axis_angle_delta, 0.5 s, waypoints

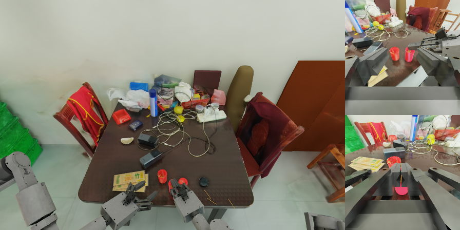R 475 -6 96, 82 39 -42, 42 -91 -1, 1. L 414 104 172, 68 -57 -45, -64 -77 0, 60. Base. Camera 105 -1 900, 73 0 -68, -1 -100 0

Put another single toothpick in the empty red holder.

right position: -0.1 0.0 -0.4; gripper: 0.1
left position: 0.0 0.0 0.0; gripper: 6.2
base: 0.0 0.0 0.0
